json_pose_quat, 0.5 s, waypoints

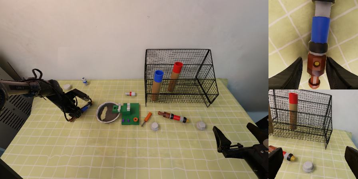R 184 -295 182, 97 0 -22, 4 -99 15, 100. L 341 350 26, 9 -3 -100, -50 -87 -2, 35. Camera 20 22 548, 69 2 -73, 1 -100 -2
{"right": {"position": [0.184, -0.295, 0.182], "rotation": [0.049, 0.780, 0.063, 0.621], "gripper": 0.100}, "left": {"position": [0.341, 0.350, 0.026], "rotation": [0.003, 0.965, -0.258, 0.048], "gripper": 0.035}}

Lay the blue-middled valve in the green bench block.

{"left": {"position": [0.336, 0.345, 0.018], "rotation": [0.006, 0.963, -0.266, 0.041], "gripper": 0.000}}
